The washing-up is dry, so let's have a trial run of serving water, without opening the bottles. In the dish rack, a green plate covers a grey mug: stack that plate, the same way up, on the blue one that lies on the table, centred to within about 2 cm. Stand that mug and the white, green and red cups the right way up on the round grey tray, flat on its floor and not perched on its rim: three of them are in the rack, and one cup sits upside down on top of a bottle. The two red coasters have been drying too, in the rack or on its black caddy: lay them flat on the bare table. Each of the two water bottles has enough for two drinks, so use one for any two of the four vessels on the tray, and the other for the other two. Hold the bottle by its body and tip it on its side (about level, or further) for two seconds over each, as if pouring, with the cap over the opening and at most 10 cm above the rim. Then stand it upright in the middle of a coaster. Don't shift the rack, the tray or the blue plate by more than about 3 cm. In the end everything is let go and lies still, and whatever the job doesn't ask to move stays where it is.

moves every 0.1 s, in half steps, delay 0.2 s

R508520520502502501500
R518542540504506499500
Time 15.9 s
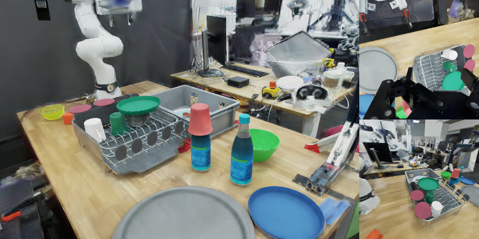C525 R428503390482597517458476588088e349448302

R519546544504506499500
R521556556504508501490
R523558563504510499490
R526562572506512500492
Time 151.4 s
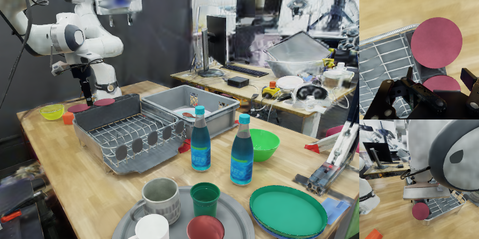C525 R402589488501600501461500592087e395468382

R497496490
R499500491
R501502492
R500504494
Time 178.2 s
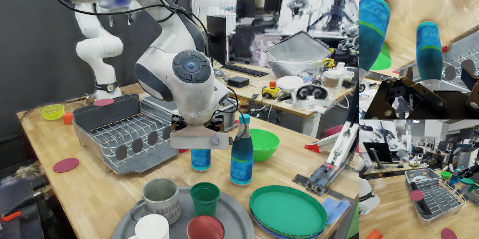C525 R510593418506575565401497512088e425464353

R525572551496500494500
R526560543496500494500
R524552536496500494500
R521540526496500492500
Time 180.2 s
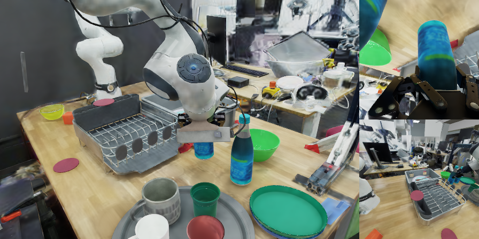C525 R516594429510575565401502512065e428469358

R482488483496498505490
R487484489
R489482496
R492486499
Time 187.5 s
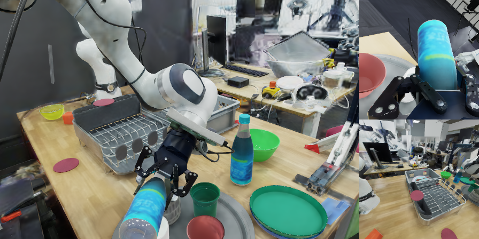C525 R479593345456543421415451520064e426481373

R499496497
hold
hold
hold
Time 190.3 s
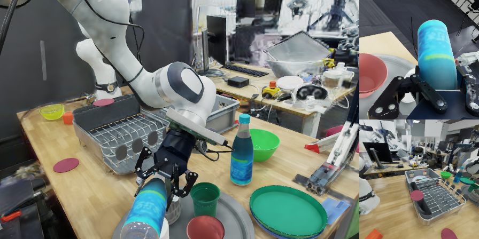C525 R480593343459547422414451516064e425477371

R492486406527480501490
R490492412518480502490
R488502424501480503490
R490508437489482501490
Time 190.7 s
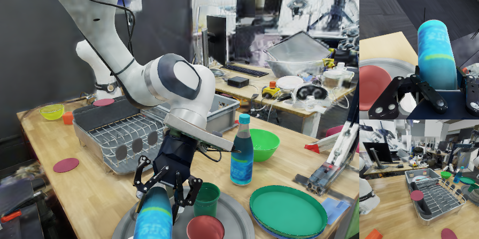C525 R483592330467560427413451499064e423467361

R492510449481484500490
R496510463484490499490
R500510468482492498490
R506508470482494496490
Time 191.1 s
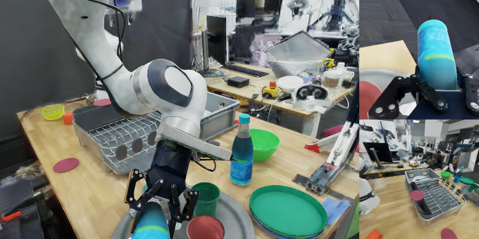C525 R481592322472556422414450495064e422464359

R506508470480494495490
R506508470480494495490
R505508472482494496490
R505506472482494496490
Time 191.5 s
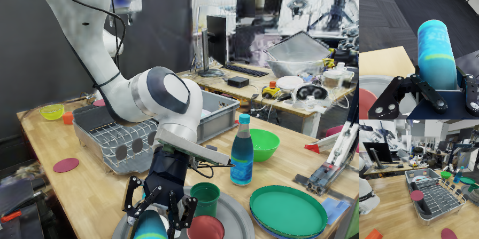C525 R481593319475551418414450495064e422466360

R507504473482496496490
R505502479486498497490
R505502485491498497490
R506498489492500497490
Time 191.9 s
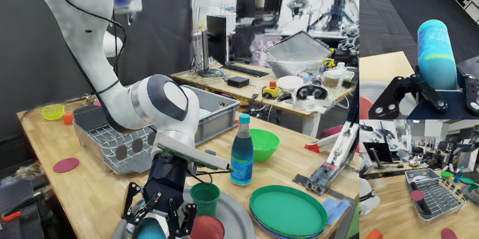C525 R482594316477546414414450496064e423468362

R507496492492500497490
R507496492492500497490
R507496492492500497490
R506498494494500498490
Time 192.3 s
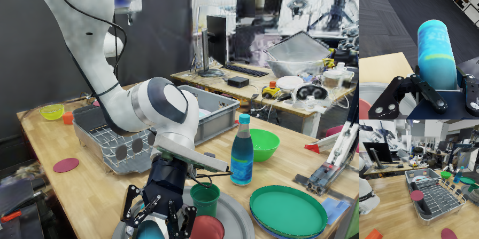C525 R482594315478545414414450496064e423469363

R505500498
hold
hold
hold
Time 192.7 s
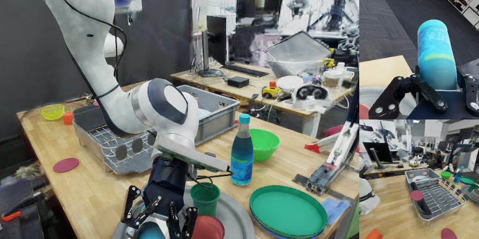C525 R482594314479543412413451497064e423470365

hold
R496500501
R496500501
R496500501
R495500502
R496500501
R496500501
hold
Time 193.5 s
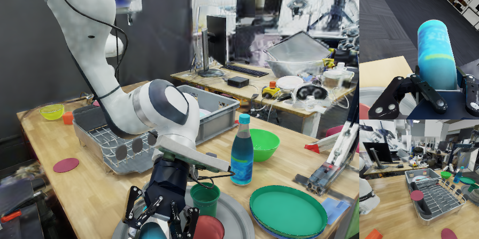C525 R483594314479542412413451497064e423470365

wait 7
R480490523508494507490
R462482544514490513490
R456480548516490514490
R445472562519488517490
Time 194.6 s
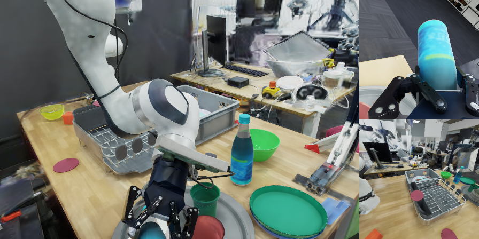C525 R482594315478543412414450496064e423469365

R437468565521486520490
R431464572522484522490
R444470553518486517490
R441474554518486517490
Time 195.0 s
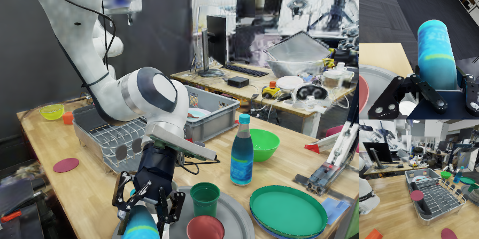C525 R476592324479550416418444487064e418463362

R438476557519486519490
R433478566522484522490
R430478573523482525490
R427478577523480525490
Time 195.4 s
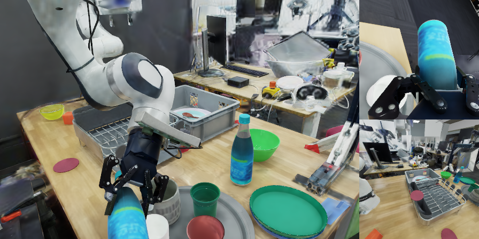C525 R469589332480556420424439476064e412457358

R428478575523480525490
R428480575524480523490
R429482573524482523490
R431482572522482522490
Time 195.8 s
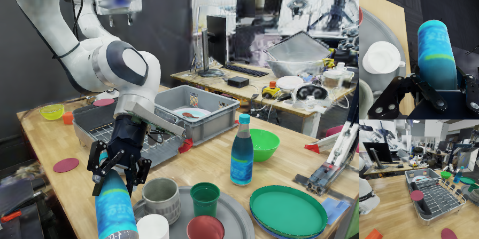C525 R460587344480563425434435462064e406453354

R433484572523482525490
R433486572523480525490
R434488570521480524490
R433488572522480522490
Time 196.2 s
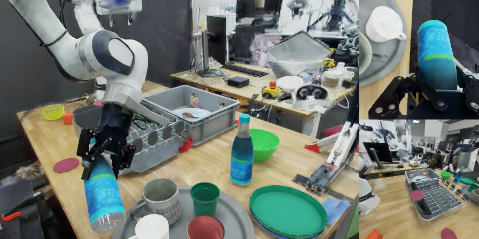C525 R450586356478570432445433449064e402449351

R430490573524480523490
R433492572524480523490
R435494573524480523490
R434498575524480523490
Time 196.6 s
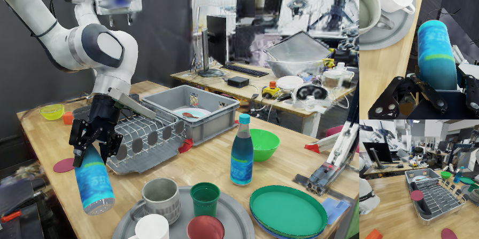C525 R441584367475575438458434438064e398448349

R437500573524482523490
R437504578526480522490
R441506581526480522490
R444506582527480520490
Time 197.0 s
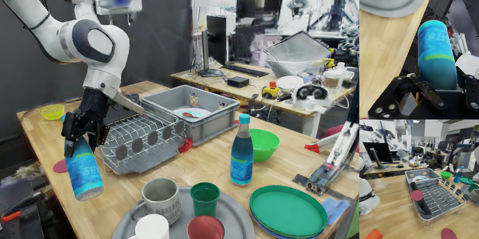C525 R431584378470578445471437427064e395447349

R444508584527480520490
R443510586527482520490
R446512585527482520490
R446514585526482522490
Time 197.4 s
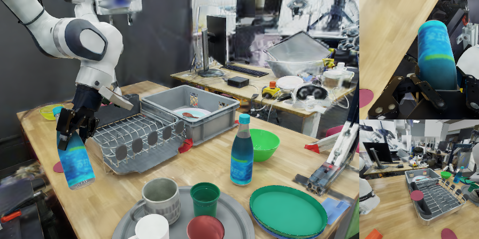C525 R420584390465581453486446417064e394447350

R447518587526480522490
R447520587524480521490
R446524589524480521490
R445528591524482521490
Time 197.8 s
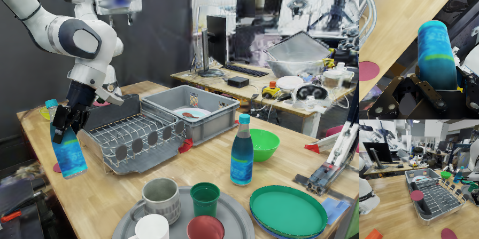C525 R411584401460582460499456410064e393447351

R445528591524482521490
R445530591524482521490
R445530593526482522490
R445530593526482522490
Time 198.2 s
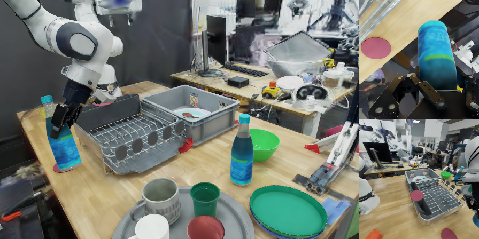C525 R402585413453582466511468406064e394449355

R447532594526482524490
R447534594524482523490
R447536594524482523490
R463532572518488515490
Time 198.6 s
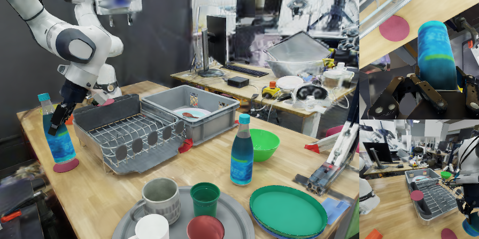C525 R395586423448580472520480404064e395451360

R471544560515490512490
R479552550513492511490
R480556546511492510490
R481556542509494510490
